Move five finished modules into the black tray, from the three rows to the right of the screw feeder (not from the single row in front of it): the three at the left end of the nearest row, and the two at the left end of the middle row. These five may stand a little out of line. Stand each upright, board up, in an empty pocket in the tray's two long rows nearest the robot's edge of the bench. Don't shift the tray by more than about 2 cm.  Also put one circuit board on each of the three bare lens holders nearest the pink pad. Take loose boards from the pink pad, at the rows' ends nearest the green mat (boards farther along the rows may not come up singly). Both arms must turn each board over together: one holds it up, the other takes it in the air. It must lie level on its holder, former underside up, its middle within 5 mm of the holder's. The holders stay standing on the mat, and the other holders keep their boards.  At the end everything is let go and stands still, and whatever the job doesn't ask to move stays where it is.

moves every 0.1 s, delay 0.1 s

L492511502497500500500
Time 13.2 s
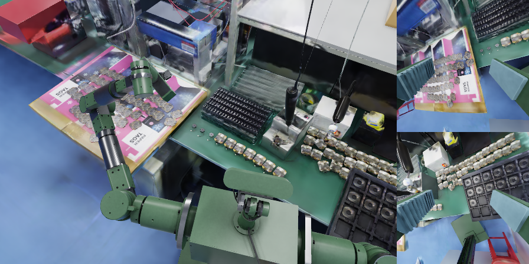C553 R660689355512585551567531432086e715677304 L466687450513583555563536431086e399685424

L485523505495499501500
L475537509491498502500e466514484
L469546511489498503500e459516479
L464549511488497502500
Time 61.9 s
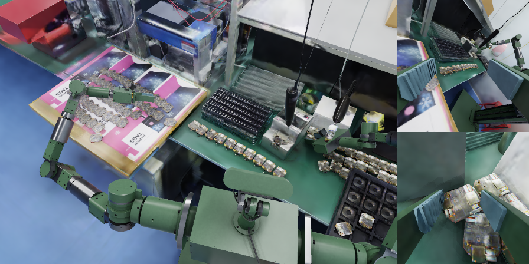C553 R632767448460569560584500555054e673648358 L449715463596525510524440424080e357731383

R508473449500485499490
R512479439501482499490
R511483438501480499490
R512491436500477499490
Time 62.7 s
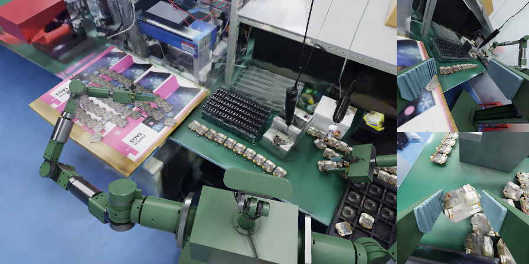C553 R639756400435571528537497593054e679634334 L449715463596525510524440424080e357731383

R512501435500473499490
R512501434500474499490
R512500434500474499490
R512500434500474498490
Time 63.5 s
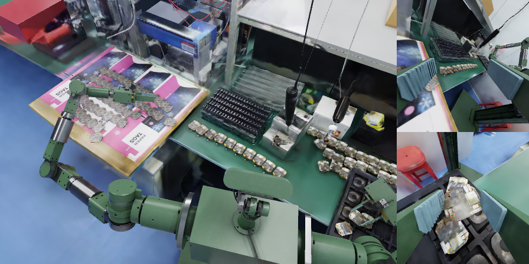C553 R649757343437573475459496591054e683631321 L449715463596525510524440424080e357731383

R506504466500486499490
R503507482500493499490
R501510494
R500507499
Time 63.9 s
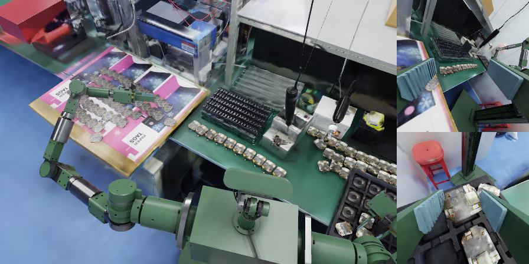C553 R651759331443574464444497583054e683630319 L449715463596525510524440424080e357731383

hold
hold
hold
R501508500502499501490
R502516500503498502490
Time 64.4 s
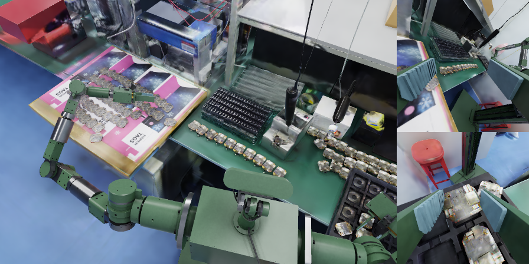C553 R651761331444575465444497583054e684632320 L449715463596525510524440424080e357731383

R501515499
R500511499
R500506500500500500514
R500502500500500500511
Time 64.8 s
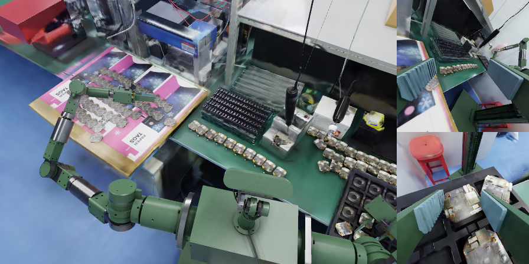C553 R652766330443574465443494582057e687635322 L449715463596525510524440424080e357731383

hold
hold
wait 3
R500488504
R499476507500501500500
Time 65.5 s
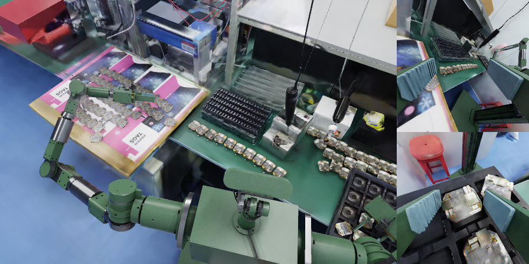C553 R652765330443574465442494582064e687635323 L449715463596525510524440424080e357731383

R495481530500504501500
R491491551499507501500
R490495559498507501500
R490495559498507501500
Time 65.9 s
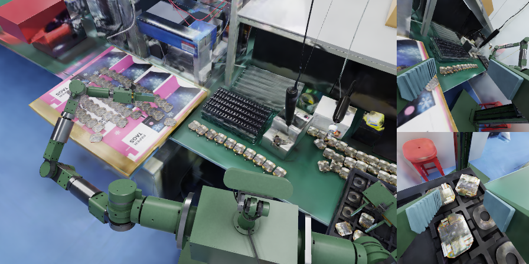C553 R649759346440573469448494585064e684634326 L449715463596525510524440424080e357731383

R489496559498507501500
R489497559498507501500
R489499559498507501500
R489500559498507501500
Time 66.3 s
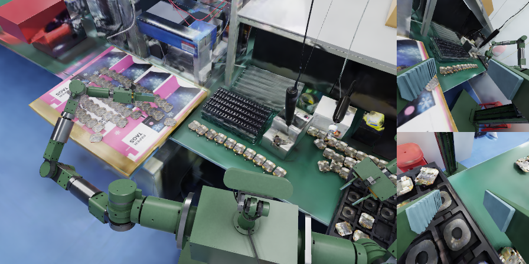C553 R645757371436572473458496591064e681639340 L449715463596525510524440424080e357731383

R489502558498507501510e495521531
R489503558498507501510e495524531
R490504556499506502510
R490505554499506501507
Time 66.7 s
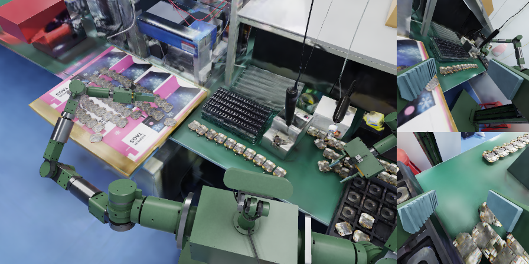C553 R641758396432570479468497595076e678648353 L449715463596525510524440424080e357731383

R493506538498505501505
R495507524499503501500
R497509511
R499510504
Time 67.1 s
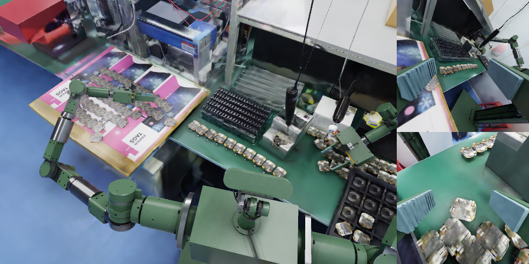C553 R639760411430569482474498596083e675655362 L449715463596525510524440424080e357731383

R500506501
R500502500
hold
hold
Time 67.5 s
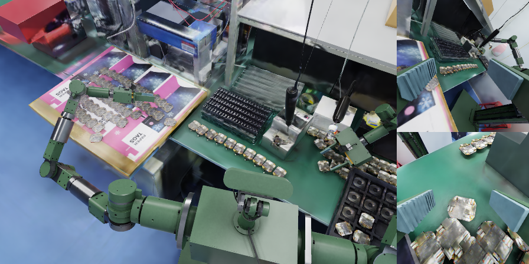C553 R639762411430569482474499597083e675657363 L449715463596525510524440424080e357731383

R499507500500500500487
R498514500499500500487
R499517500499500499486
R499517499500500499490
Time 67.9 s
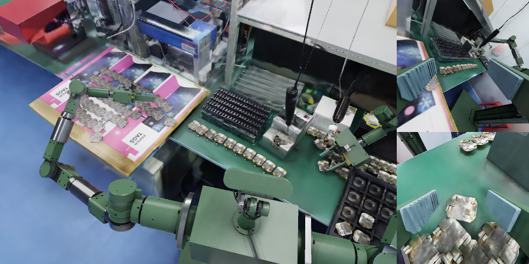C553 R638766411430569482474500597069e675659365 L449715463596525510524440424080e357731383

R499514499
R500513500
R500507500500500500477
R500502499499500500477
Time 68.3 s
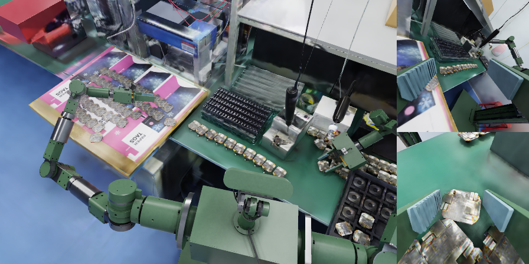C553 R638771411430569482474500597058e675662366 L449715463596525510524440424080e357731383

R500500500500500500487
R500500500500500500487
R500500500500500500487
R501487499
R501473497500501500490
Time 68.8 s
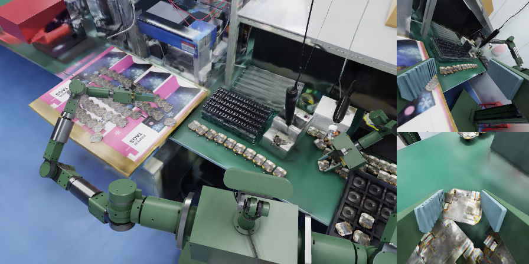C553 R638771411430569482474500597053e676661365 L449715463596525510524440424080e357731383

R511470478501504500490
R521473459501507500490
R527478451501509500490
R527482450502510500490
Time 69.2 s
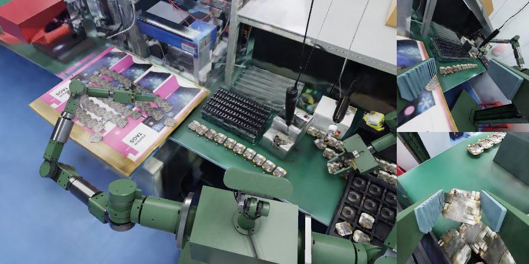C553 R643760400429569487481499598053e681650352 L449715463596525510524440424080e357731383

R528489447502512500490e529479432
R528494447502513499490e528485428
R528497447502514499490
R528497447502514500490
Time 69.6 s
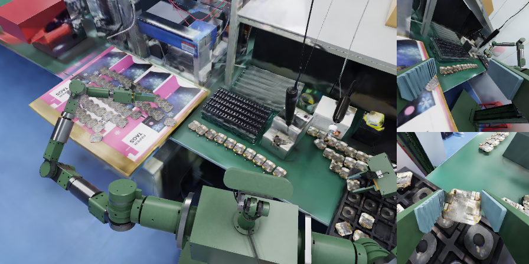C553 R655756377429570501498497600053e691641325 L449715463596525510524440424080e357731383

R528498447502514500490
R528499447503514500490
R527499448503514500490
R526498450502514499490
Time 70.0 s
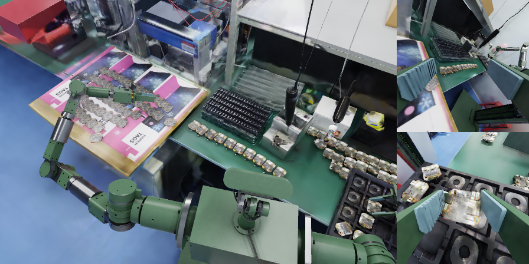C553 R667756354431570517519495598053e695638297 L449715463596525510524440424080e357731383

R519500464502510499490
R513503477501506500490
R506507488501503500490
R502509495
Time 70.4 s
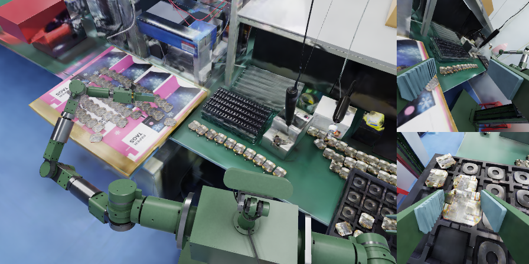C553 R675757340435571527531493595053e694638280 L449715463596525510524440424080e357731383

R500506499
hold
hold
hold
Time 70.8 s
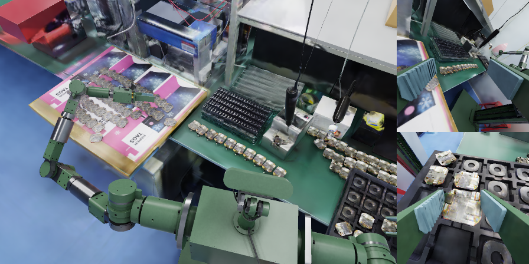C553 R675759340435570528532492594053e695640279 L449715463596525510524440424080e357731383

hold
R499508500498501502490
R498516500496502504490
R498516500497501503490
R499512500
R499506500500500500514
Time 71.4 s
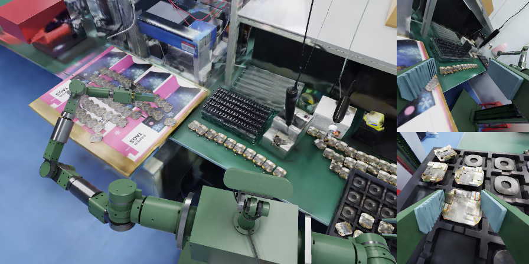C553 R674764340433569526533496594053e699643282 L449715463596525510524440424080e357731383

R500502499500500500511
R500500500
hold
hold
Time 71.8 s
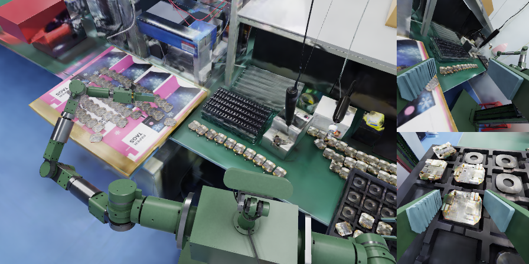C553 R674765340433569526533496594064e699644282 L449715463596525510524440424080e357731383

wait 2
R498488504
R496476509501502500500
R487482531504507498500
R478493550507510497500
R474497556508511497500
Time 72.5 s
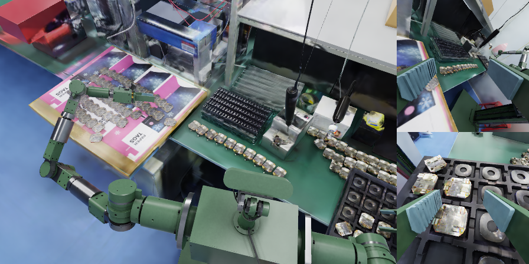C553 R671759349436569534539492592064e696640282 L449715463596525510524440424080e357731383

R474497557507511497500
R474497557507511497500
R473498557507511497500
R473498556507512497500
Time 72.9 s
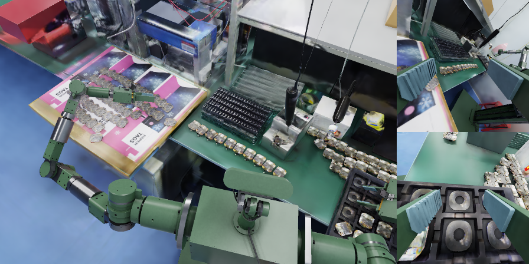C553 R660758374447567551553480582064e697641287 L449715463596525510524440424080e357731383

R473498556508512497500
R475499557507513499500
R477500557506515501500
R482502558503522505506
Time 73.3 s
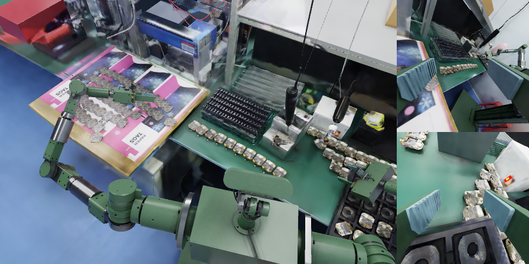C553 R650756399461562568567469567064e703650299 L449715463596525510524440424080e357731383

R486503558501527509505
R491505554500529513508
R495507550500530515506
R497507547499529514508
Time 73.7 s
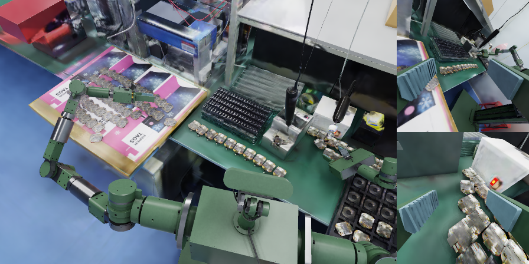C553 R646757423483556581592480533074e710670317 L449715463596525510524440424080e357731383

R495506547499528514506
R496507536500521510500e485523549
R495508524500514507500e489520533
R498511511499507504500
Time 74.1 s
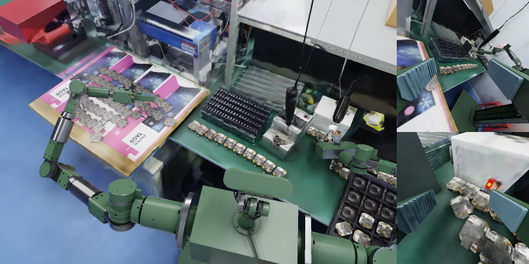C553 R645759440503555583600497498081e706681338 L449715463596525510524440424080e357731383

R498511504
R500507501
R500502500
hold
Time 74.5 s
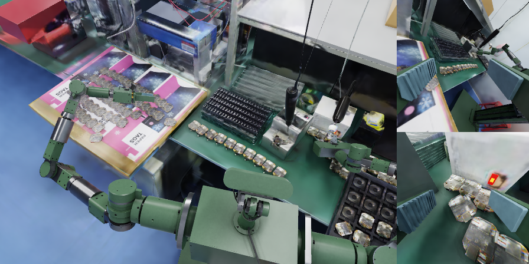C553 R644762442505556583600500494081e705685342 L449715463596525510524440424080e357731383

hold
R500506500500501500489
R500513500500501500489
R499516500500500500486
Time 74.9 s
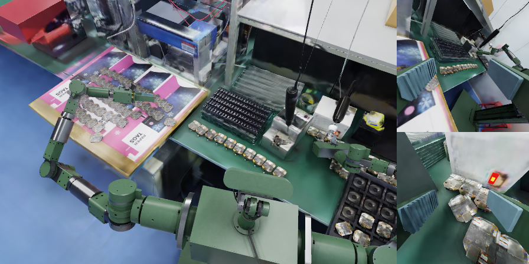C553 R644764442505556583600500494073e705686343 L449715463596525510524440424080e357731383

R500516500500500499489
R500514500500500499495
R499513500
R500507500500500500465
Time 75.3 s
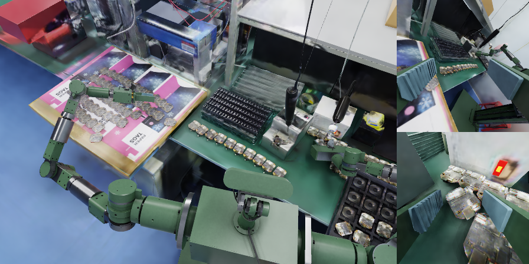C553 R644770442506555583600499494060e704690345 L449715463596525510524440424080e357731383

R500502500500500500466
R500500500500500500481
R500500500500500500483
R500500500500500500483
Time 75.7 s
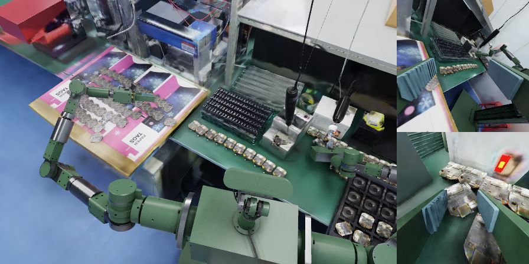C553 R644771442506556583600499494043e704690345 L449715463596525510524440424080e357731383

R500500500500500500483
R500485498500498500490
R500471497501496499490
R503473487503484493490
R505483476503472487490
R509488472503470486490
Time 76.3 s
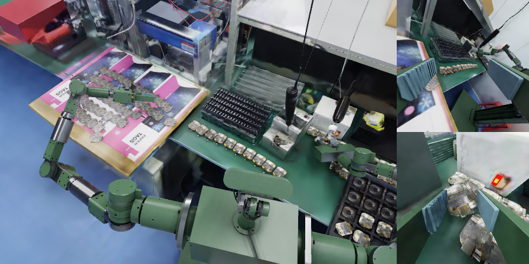C553 R644763438494554584599491512043e708683335 L449715463596525510524440424080e357731383

R507487472504469487490e510471447
R508487472504469487490e499459459
R508487472504469487490
R509487464503468488490
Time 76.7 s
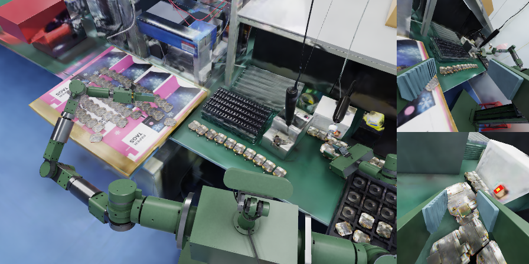C553 R646759425466554577579472555043e710669316 L449715463596525510524440424080e357731383

R511490454501467489490
R513494444498471493490
R514497438494475497490
R515499436493477500490
